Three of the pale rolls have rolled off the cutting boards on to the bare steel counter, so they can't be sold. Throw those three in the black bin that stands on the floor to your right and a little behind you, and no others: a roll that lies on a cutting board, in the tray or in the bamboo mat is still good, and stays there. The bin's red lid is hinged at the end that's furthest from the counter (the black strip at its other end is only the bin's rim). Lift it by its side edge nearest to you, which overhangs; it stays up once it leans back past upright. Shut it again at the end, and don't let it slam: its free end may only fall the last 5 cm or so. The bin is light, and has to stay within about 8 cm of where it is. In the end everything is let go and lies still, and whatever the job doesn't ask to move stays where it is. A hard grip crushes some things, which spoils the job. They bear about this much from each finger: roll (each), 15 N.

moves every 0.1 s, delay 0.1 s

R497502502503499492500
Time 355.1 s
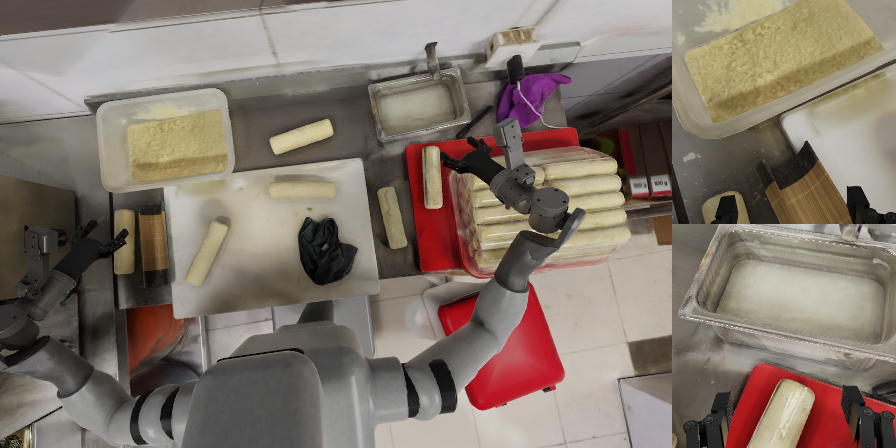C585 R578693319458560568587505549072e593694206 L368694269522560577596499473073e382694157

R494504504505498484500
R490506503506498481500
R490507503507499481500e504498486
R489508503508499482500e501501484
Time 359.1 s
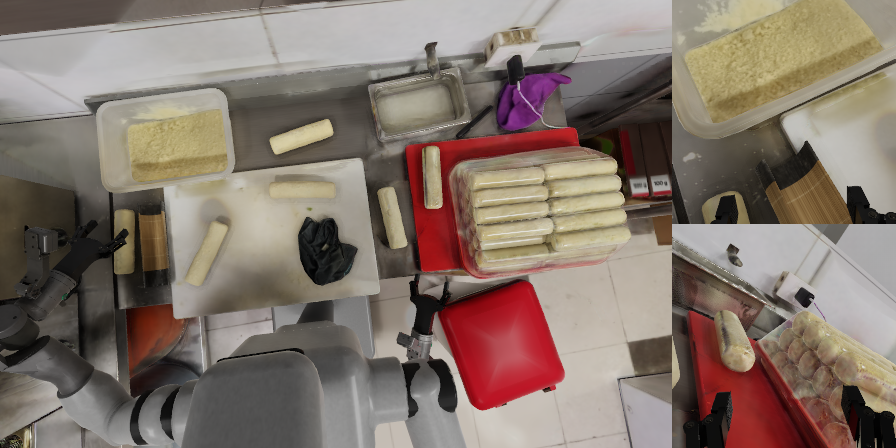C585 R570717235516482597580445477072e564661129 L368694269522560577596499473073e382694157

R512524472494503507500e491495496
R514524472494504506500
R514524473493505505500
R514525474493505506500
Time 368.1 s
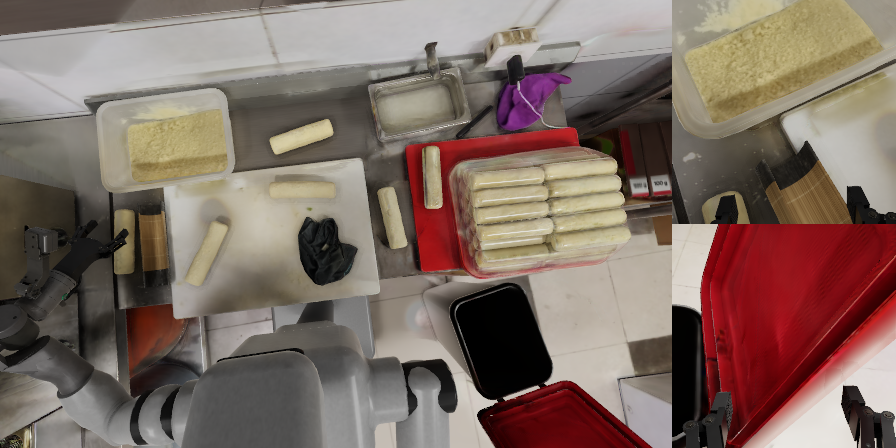C585 R628746098593536507516477404073e544653124 L368694269522560577596499473072e382694157

R492498498
R493498498
R494497498
R494497499
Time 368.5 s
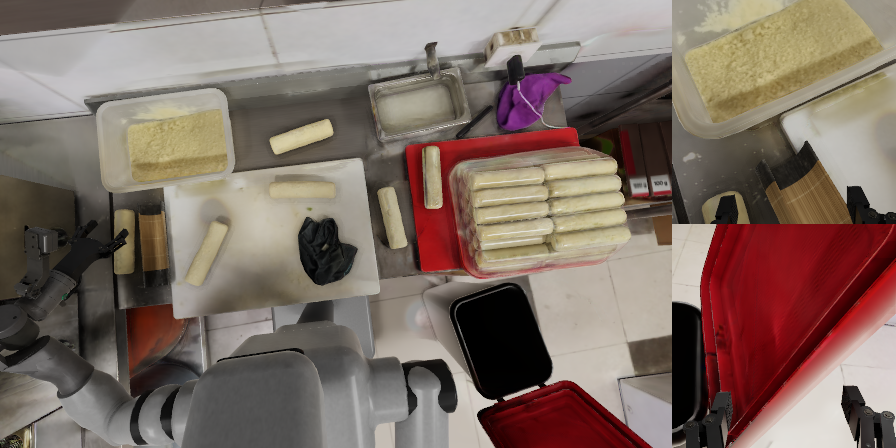C585 R625745097593536507516477404073e543652124 L368694269522560577596499473072e382694157

R494497499
R496498499
R498499500e505497500
Re505498500
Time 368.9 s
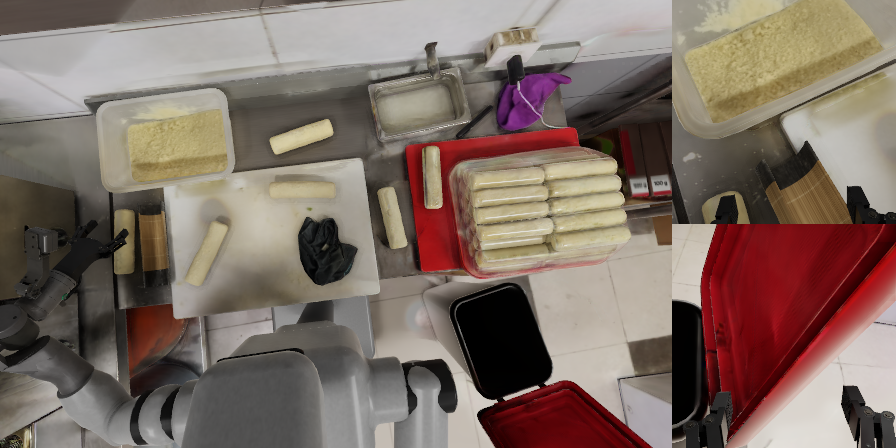C585 R624744096593536506515477404073e542652124 L368694269522560577596499473072e382694157

hold
hold
hold
hold
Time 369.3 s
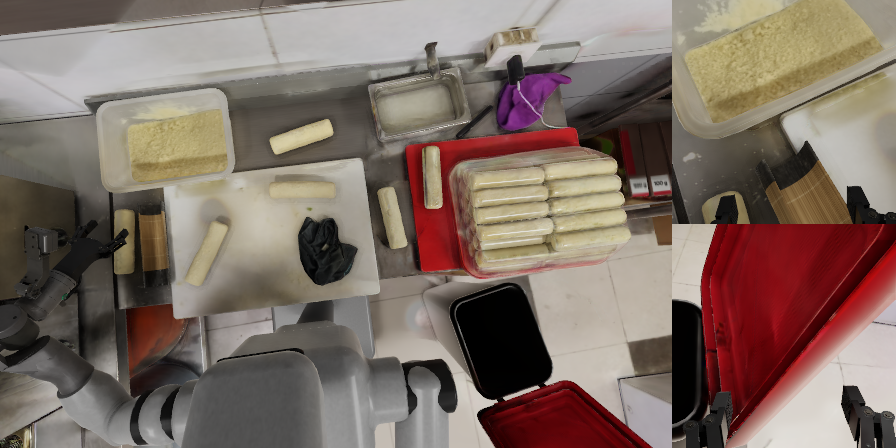C585 R624744097593536507516477404073e543651124 L368694269522560577596499473072e382694157

hold
R494510511500494504500
R488519522499489508500
R488520520498490508500
R489518522499490508500
R488519526499488509500
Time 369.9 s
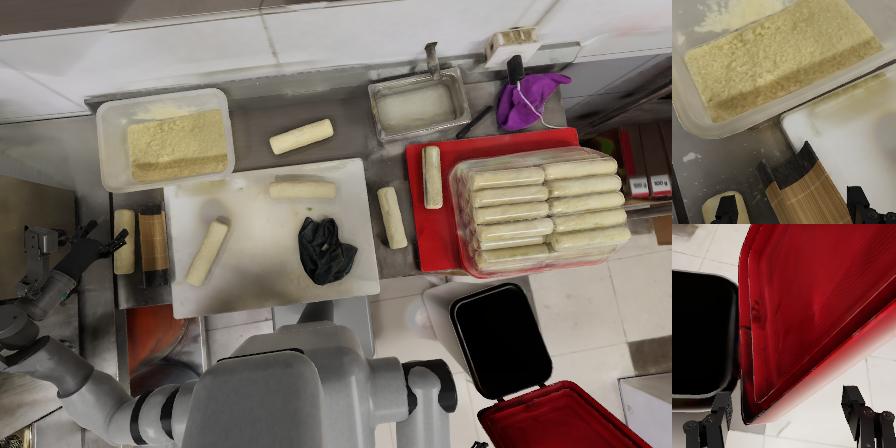C585 R619751105587546520532478408073e546651124 L368694269522560577596499473072e382694157

R487519529500486510500
R488518530500486509500
R489516530500486509500
R488515532501486509500
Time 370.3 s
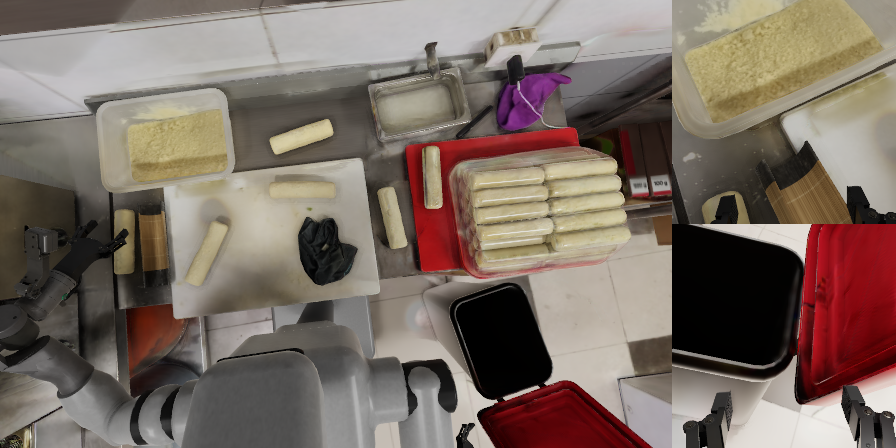C585 R614759118574556536553484417073e551650124 L368694269522560577596499473072e382694157

R488512533502486509500
R488512534503486509500
R488510534503486509500
R488509534503486509500
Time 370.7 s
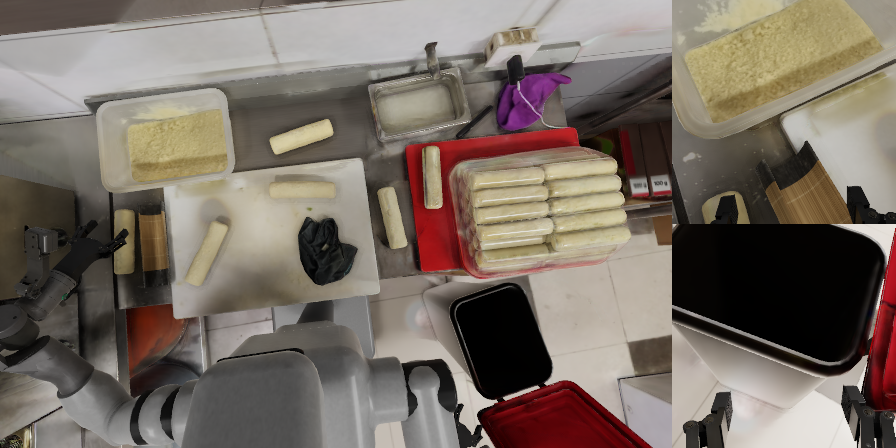C585 R609764132558563552570494429073e556649125 L368694269522560577596499473072e382694157

R487506534503486508500e509497502
R487505534503486508500e507497502
R488503534504488508500
R488502534504488508500
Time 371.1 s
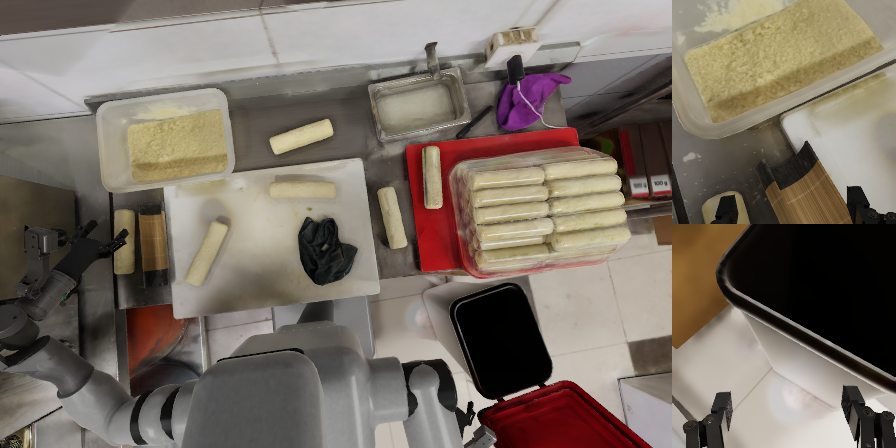C585 R603766146538566564582507444073e561648126 L368694269522560577596499473072e382694157

R488501530503489507500
R486499529503490507500
R484498531504489508500e506497502
R486497532505490508500
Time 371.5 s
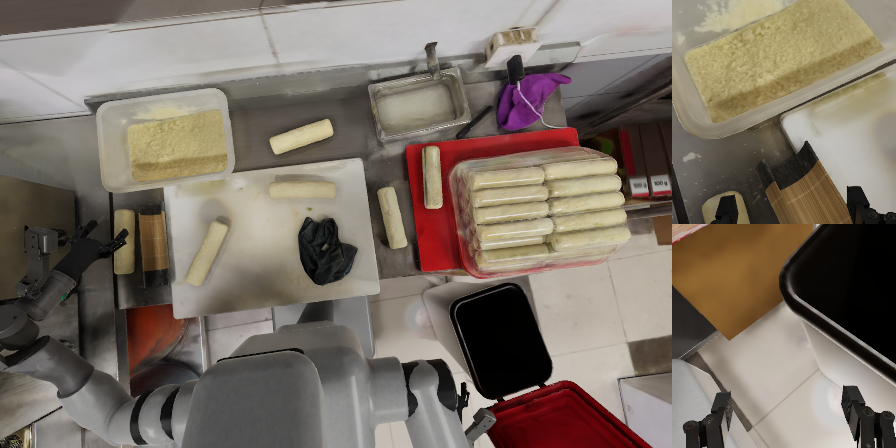C585 R596766158520566572589519458073e565647127 L368694269522560577596499473072e382694157

R487494532505491507500
R485492532505490507500
R487489532506491506500
R487488532505491506500
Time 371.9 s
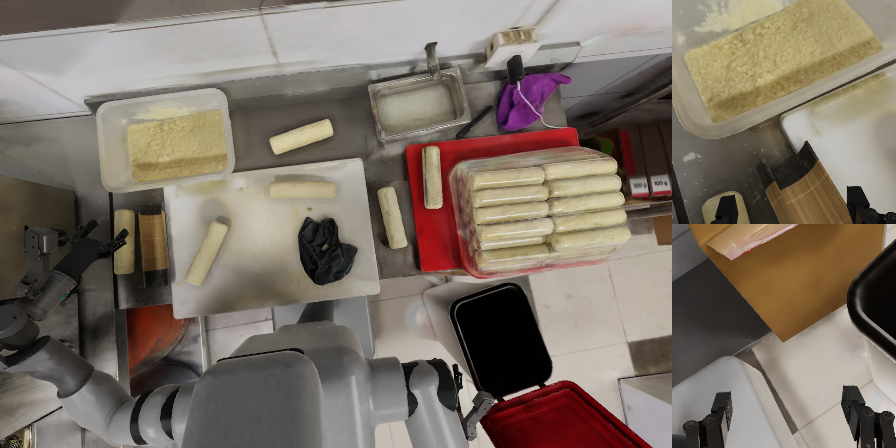C585 R590763171502562578591531473073e564647127 L368694269522560577596499473072e382694157

R485487532505491506500
R487485531506492506500
R485485530505492506500
R485484529505492506500
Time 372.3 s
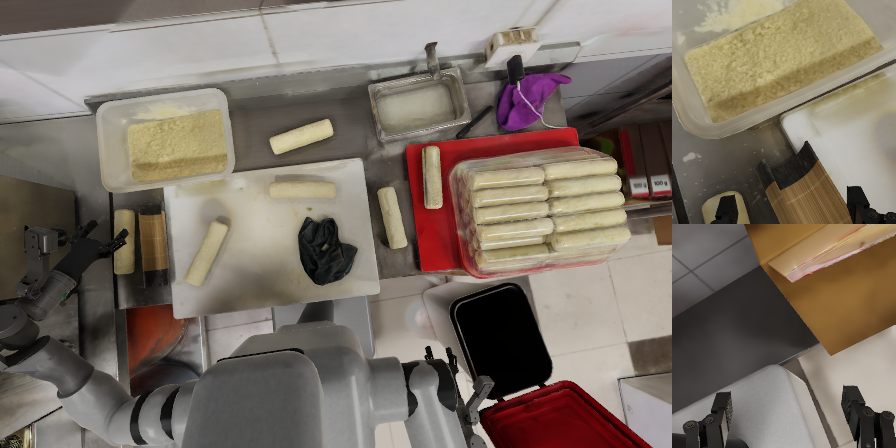C585 R583758183486556581590542487073e563647126 L368694269522560577596499473072e382694157

R485482529505492506500
R484482528504491506500e494501498
R484481528504492506500
R483481528504492506500
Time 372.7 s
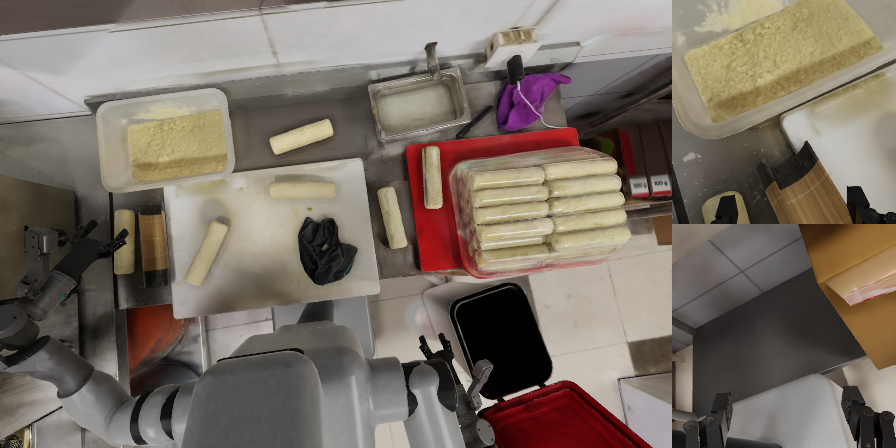C585 R576751194471549582586550500073e562647126 L368694269522560577596499473072e382694157

R477476532504489507500
R474472535503488508500
R472469538503488508500e498502500
R472469537503488507500
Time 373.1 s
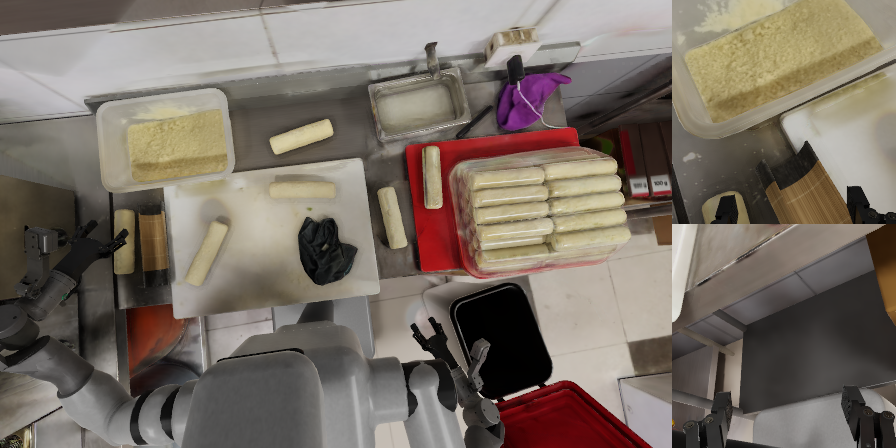C585 R565740207453542577578560515073e563647126 L368694269522560577596499473072e382694157

R472468538502488506500
R471469537501487506500e506506502
R472469537500487505500e506511503
R474468540500487503500
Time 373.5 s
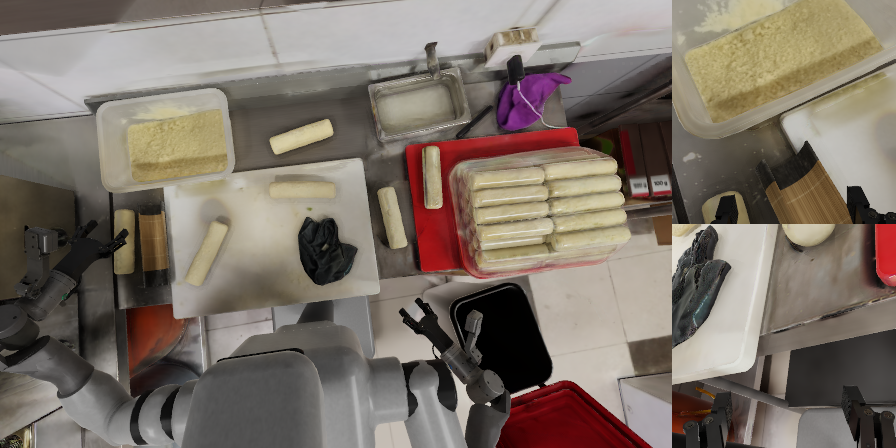C585 R553728221436537568569567528073e566649128 L368694269522560577596499473072e382694157

R479473536499489501500
R483478531498490501500e511523507
R485481529497491501500e507532508
R488479534498492499500
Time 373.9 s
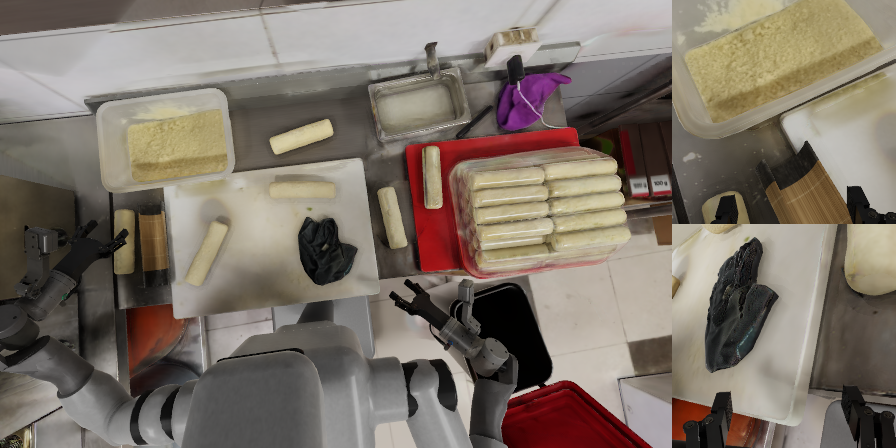C585 R546719234427538556562570534073e573655132 L368694269522560577596499473072e382694157

R489481534496491498500
R489483533495490498500e530532527
R491485534495491496500e532534534
R494484537495492495500
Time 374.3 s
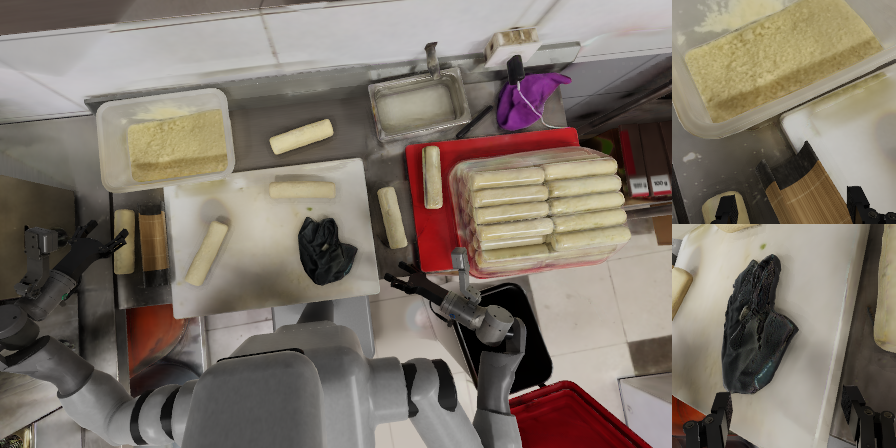C585 R541713247422545543560572534073e583666142 L368694269522560577596499473072e382694157

R494485535493491494500
R498490537493492490500
R500494539493493486500e548492563
R500499537495496483500e548468560
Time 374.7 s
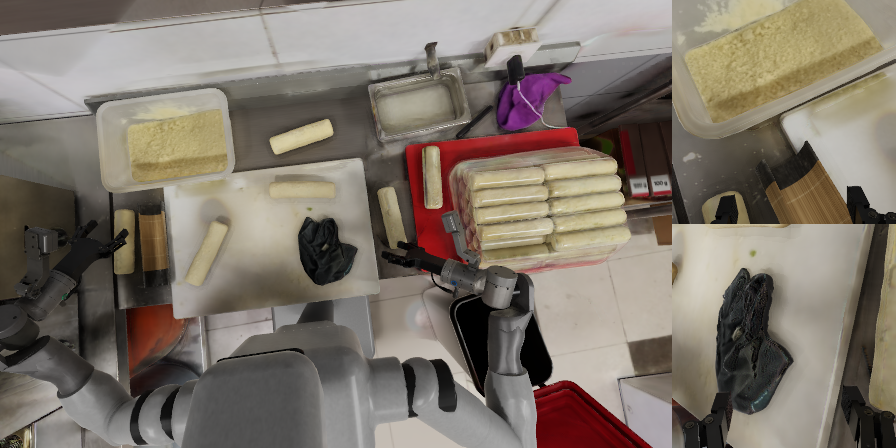C585 R540709261424558530565569532073e598672162 L368694269522560577596499473072e382694157

R503508531494498479500
R507509524495499479500
R510507519496500480500e520460542
R507504511498500488500e512468525
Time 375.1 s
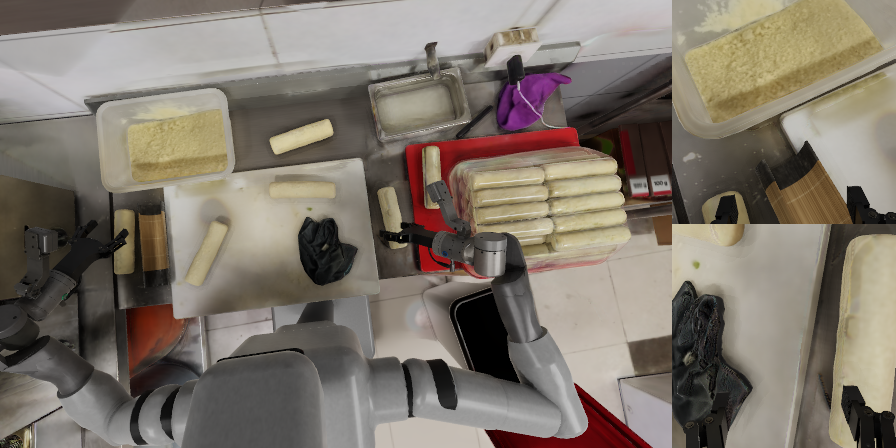C585 R542712272444579525582549528073e610660181 L368694269522560577596499473072e382694157

R508507504498500489500
R512507504499502488500
R511504504499501488500
R506503502499500493500
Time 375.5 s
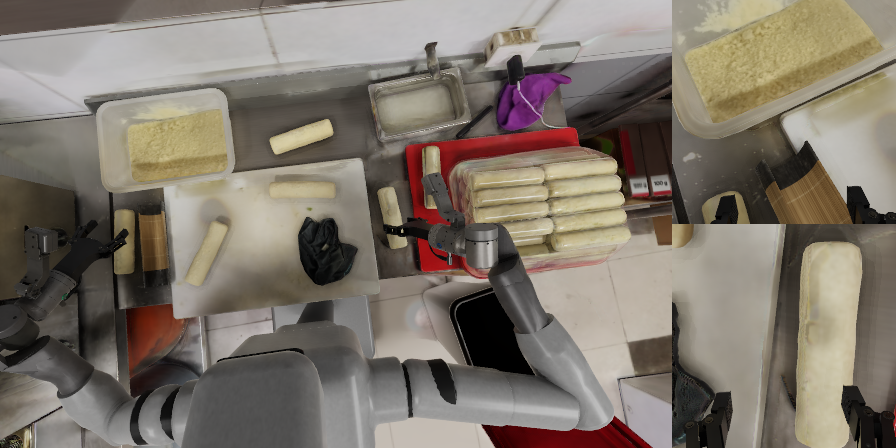C585 R546714273458588523590536526073e613652188 L368694269522560577596499473072e382694157

R505502502499500493500
R506503502499501492500
R505502503500501492500
R505502502499501493500
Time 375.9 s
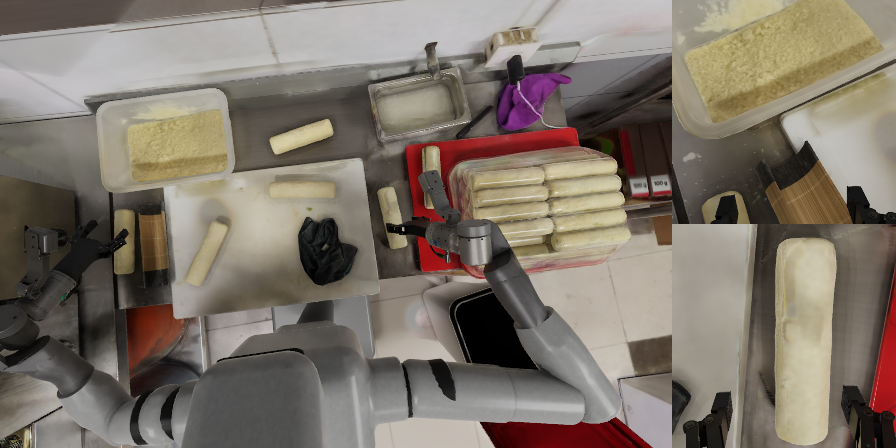C585 R548715274467592523593527525073e614650192 L368694269522560577596499473072e382694157

R505502502499501493500
R503501502500501495500
R501501501500500496500
R502501502499500496500
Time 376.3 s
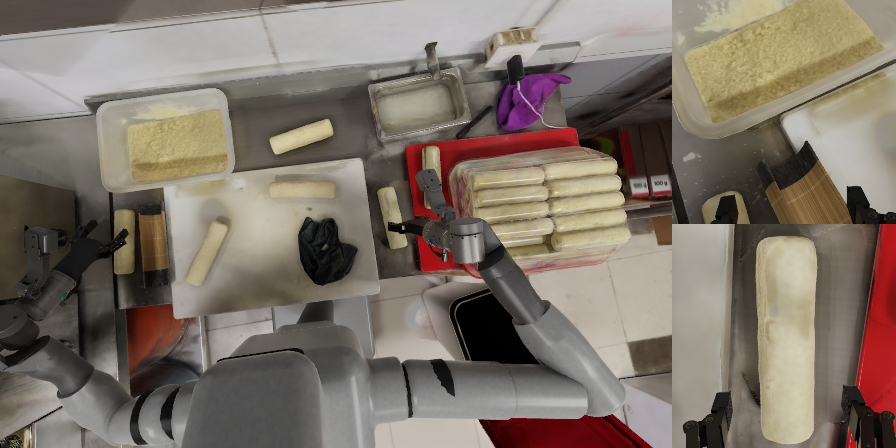C585 R550716274475594522595520523073e614648196 L368694269522560577596499473072e382694157

hold
hold
hold
hold
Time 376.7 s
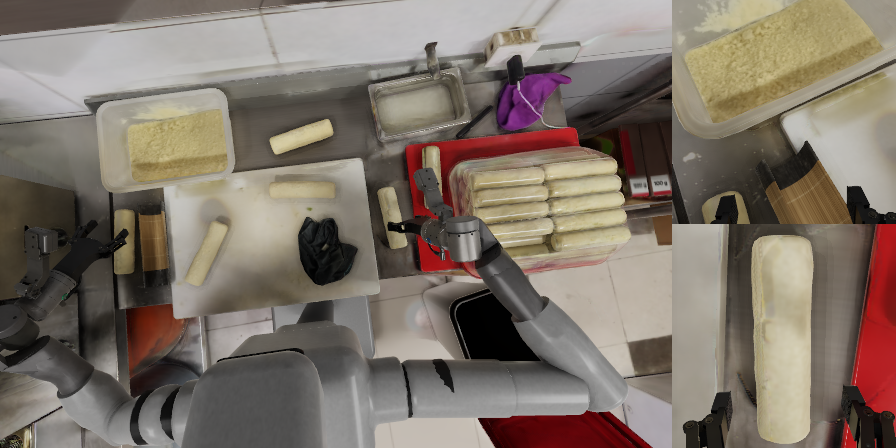C585 R550716275477595522596518523073e614646199 L368694269522560577596499473072e382694157

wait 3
R496514504500502500500
R492528507500503499500
R490536505498502499500
R493528502
R497519501
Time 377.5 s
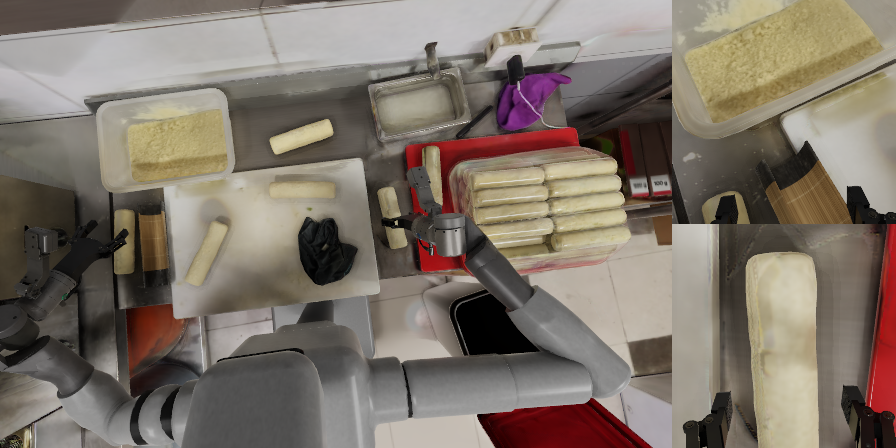C585 R547727278478595523596517520073e613644205 L368694269522560577596499473072e382694157

R497517502500500500495
R496519503500500500495
R497516500499500500492
R499511500499500499492
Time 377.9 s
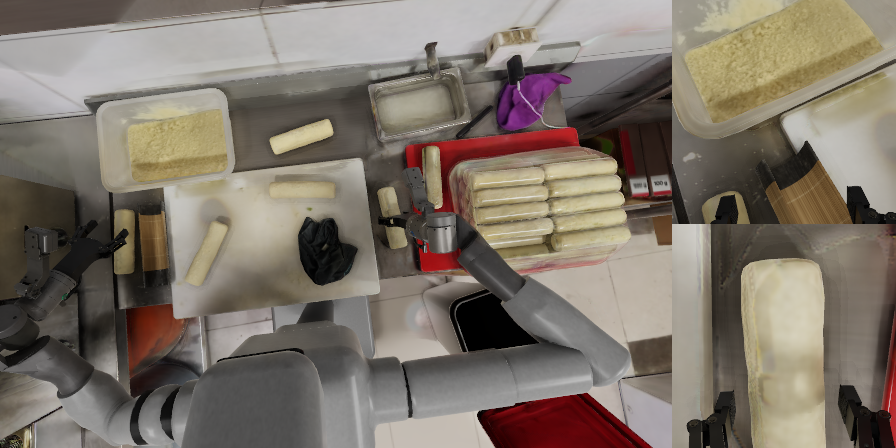C585 R546733279478595523596518520067e613643209 L368694269522560577596499473072e382694157

R499506500500500500492
R500503499500500500492
R501501499499500500492
R501501499500500500492
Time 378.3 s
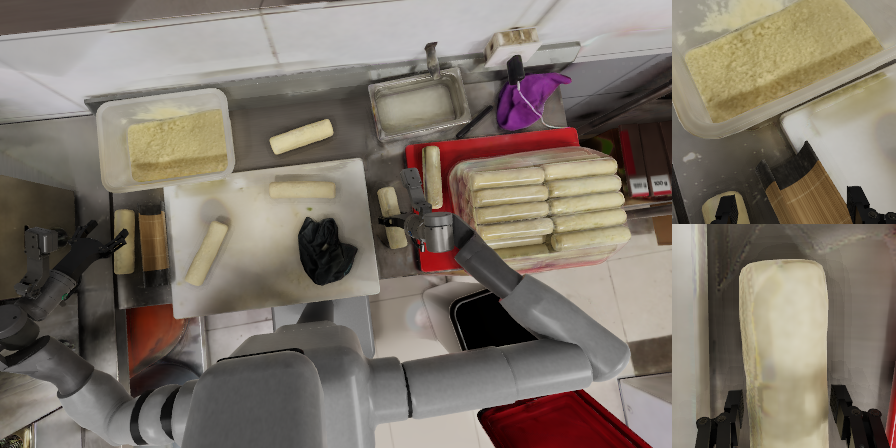C585 R545734280478595522597517519055e612643211 L368694269522560577596499473072e382694157

R500500499500500500492
R499500499500500500492
R500500499500500500492
R500500500500500500492
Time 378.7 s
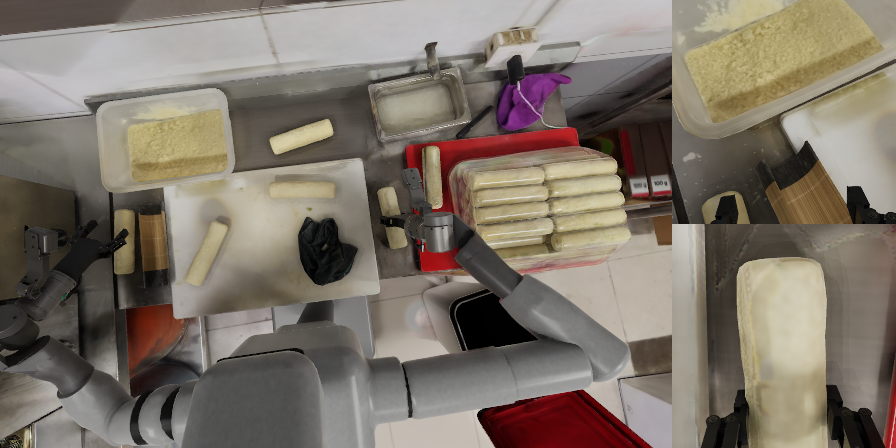C585 R545734279478595523597517519046e613643210 L368694269522560577596499473072e382694157

R501488499500500500492
R501475499500500500495
R499455509507500507495
R498443516512500513506
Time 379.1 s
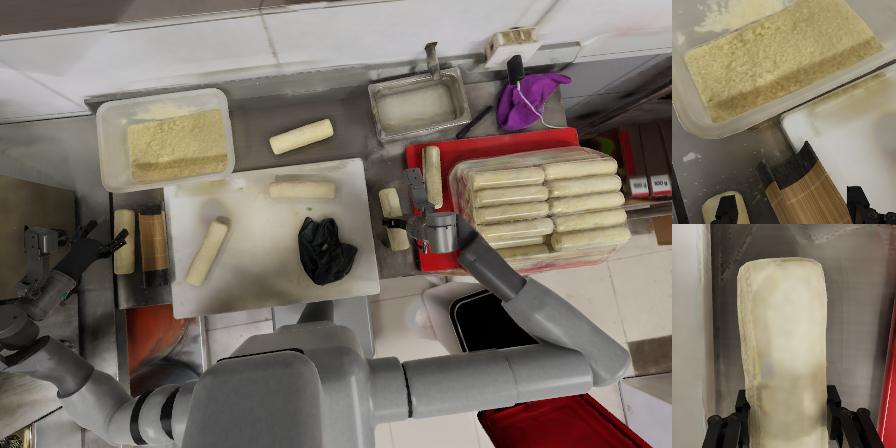C585 R545726279475594523596520520045e613644206 L368694269522560577596499473072e382694157

R501462512509502509500
R501485507504501503500e500511490
R499497501e500507499
R499496503
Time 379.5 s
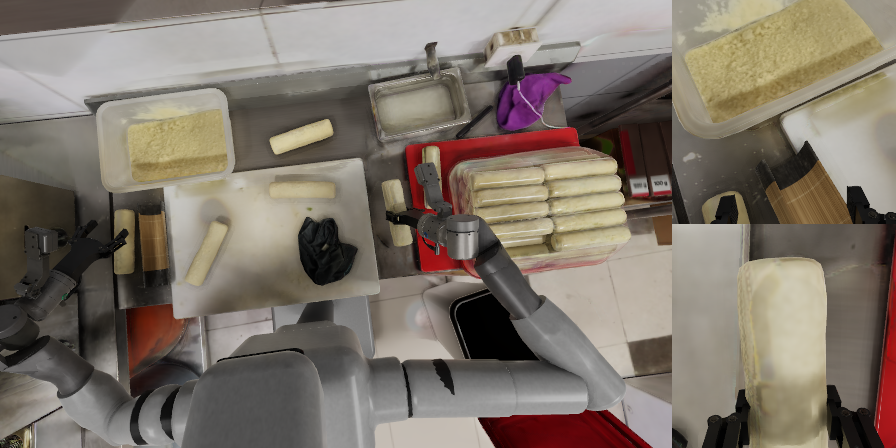C585 R545717281468590530594526521045e614648198 L368694269522560577596499473072e382694157

R500497502
R500498501
hold
hold
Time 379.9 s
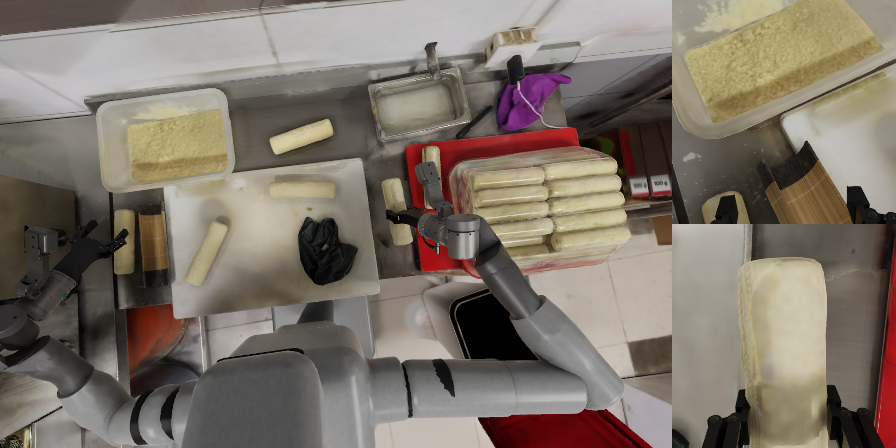C585 R545716282468590531594526521045e614649198 L368694269522560577596499473072e382694157

hold
hold
R501489507505500507500
R501478513510501513500
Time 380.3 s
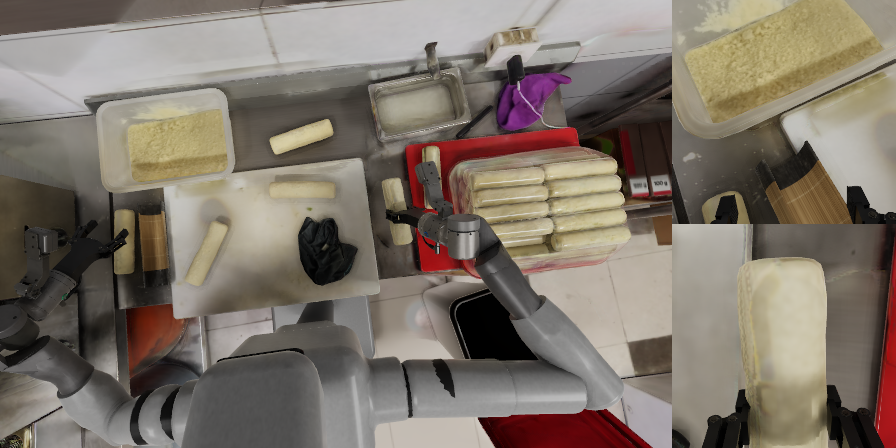C585 R545715283464588532593530523045e613651194 L368694269522560577596499473072e382694157

R508473514513503516500
R510472512513502516500
R516472507513503516500
R519471504513503516500
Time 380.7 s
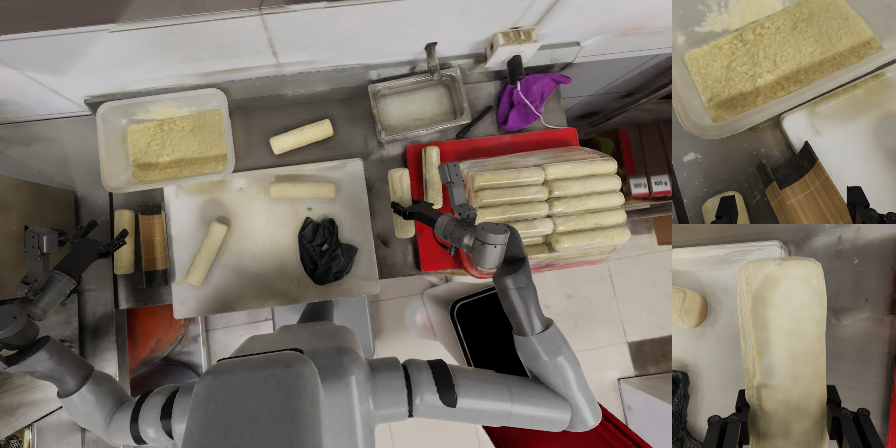C585 R548704287447570548585545528045e610660180 L368694269522560577596499473072e382694157

R526469496513505516500e482514456
R531468490513505515500e480506455
R538472480511506512500
R540473475510508511500
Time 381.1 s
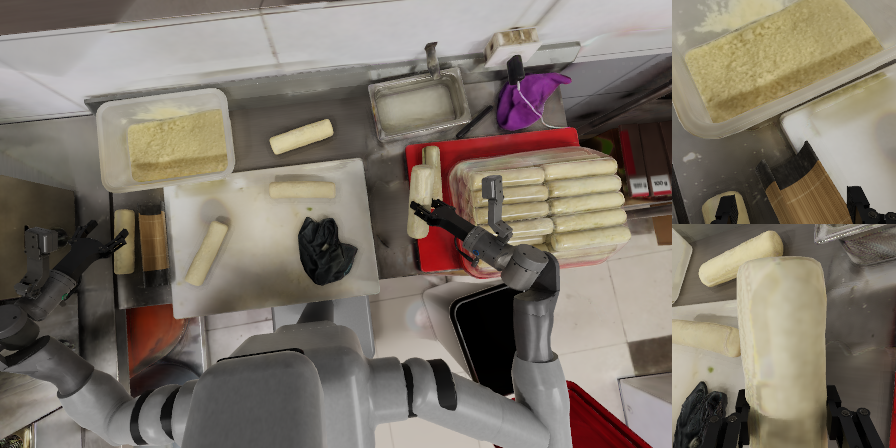C585 R559691283437547561575557533045e602666163 L368694269522560577596499473072e382694157

R536477476507508508500
R532483478504508506500e481490470
R529486479503507504500e483487474
R529490477502507503500
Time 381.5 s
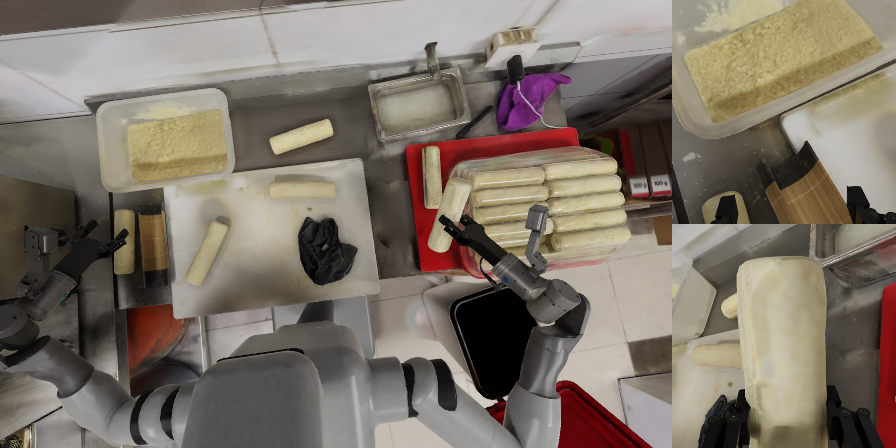C585 R571683273439536571572562531045e593666150 L368694269522560577596499473072e382694157

R528490477502507503500
R528490477501508502500
R528492476500508501500
R528494474500508501500
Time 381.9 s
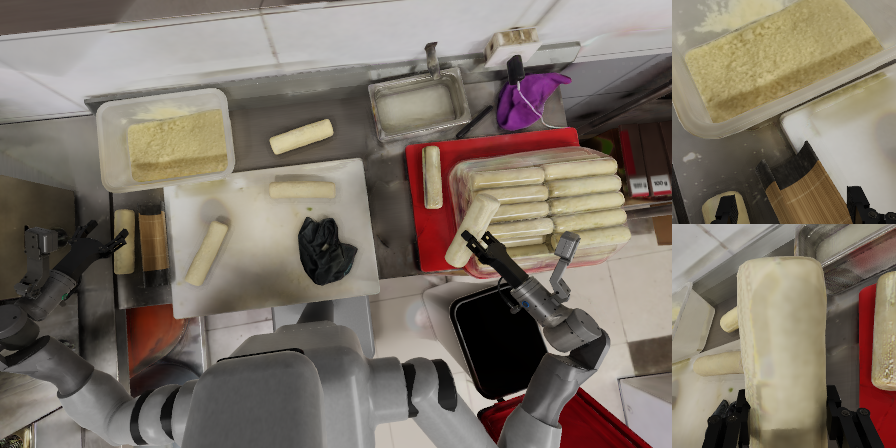C585 R582679264445532577573564525045e585664141 L368694269522560577596499473072e382694157

R528496474500508501500
R528498473499509501500
R527499473498509500500
R527500473498509499500e480500489
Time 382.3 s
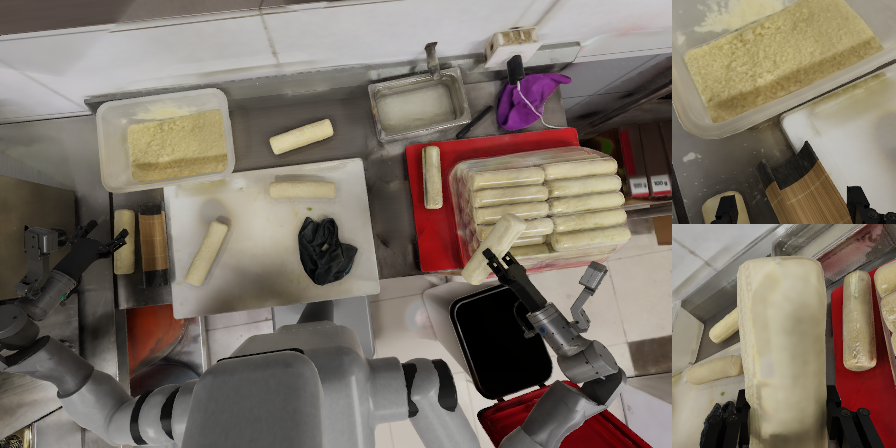C585 R593678254454532583574565515045e577662135 L368694269522560577596499473072e382694157

R526503473498508499500e481503491
R526504473499509500500
R526505473498509500500
R526509473497509499500
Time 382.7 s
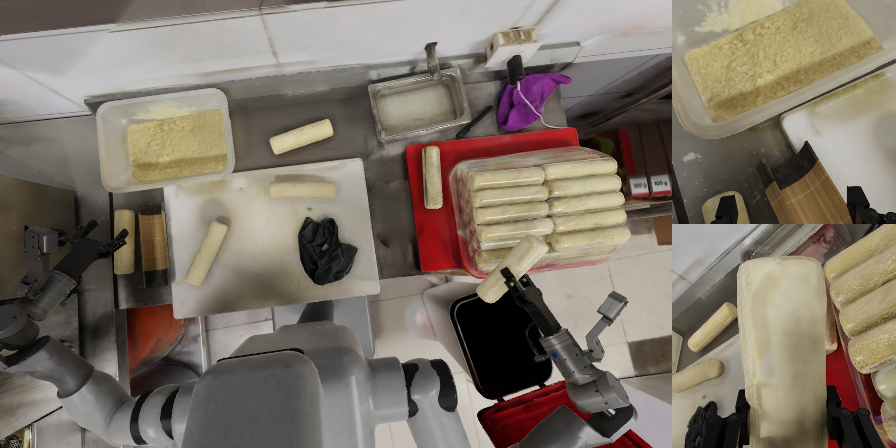C585 R603680243464535587576565505045e570661131 L368694269522560577596499473072e382694157

R525513474497508499500
R524514475497508500500e488503496
R523518476496508500500e489505497
R522518477496508500500
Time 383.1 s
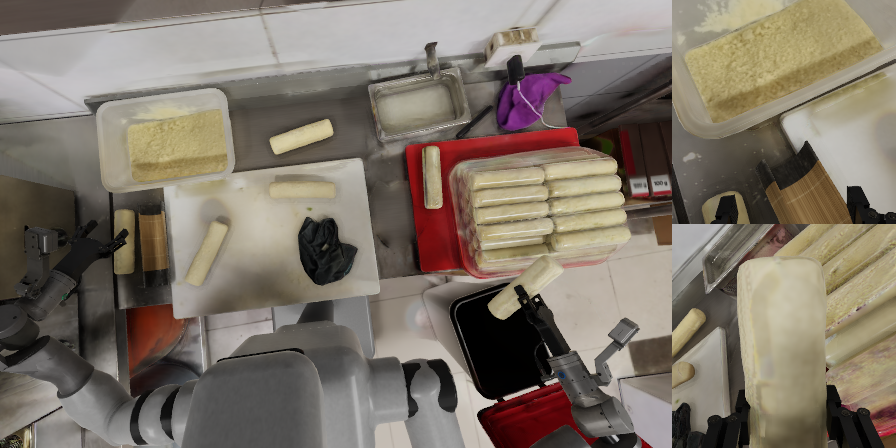C585 R613686233475540588576564493045e565660129 L368694269522560577596499473072e382694157

R521520478496508500500
R520523478496507500500
R519525479495507500500
R518525479495507500500
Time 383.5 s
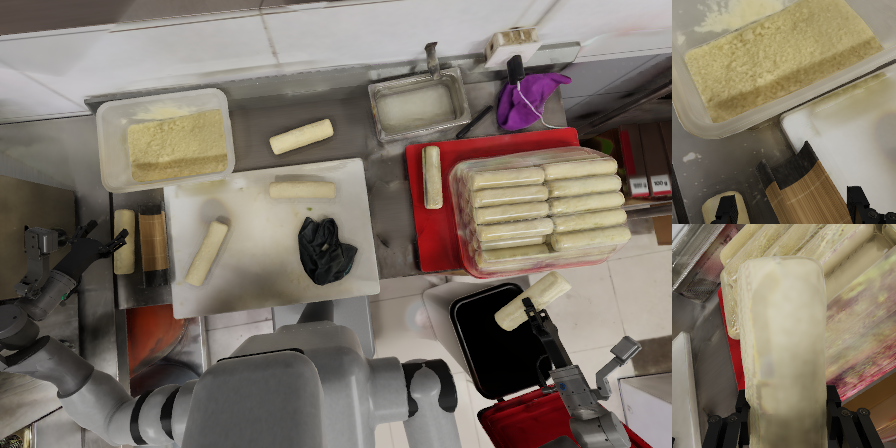C585 R621695224484546587575563481045e562661128 L368694269522560577596499473072e382694157

R517525480495506500500e497507501
R517527480495506500500e498509502
R516526482496506500500
R516528482495506500500
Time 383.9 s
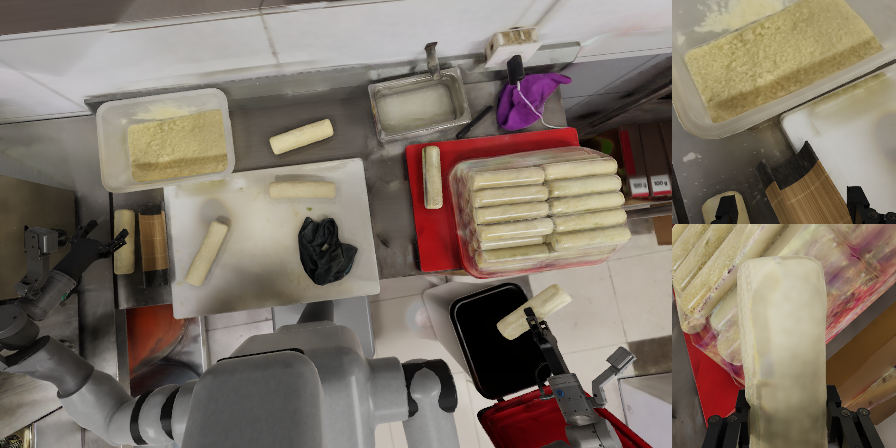C585 R628706217492552585573561470045e561663128 L368694269522560577596499473072e382694157

R516529482494505500500
R515528482494505500500
R514528483494505500500
R514530484494505500500
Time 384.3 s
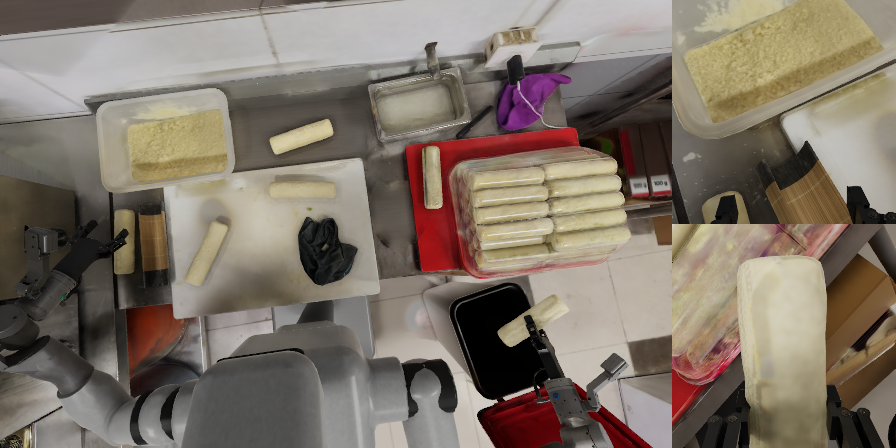C585 R634718209498560580571558459045e561665129 L368694269522560577596499473072e382694157

R513530485494505499500e501513505
R513530485494505499500e500515505
R512529486495505500500
R512531485495505500500
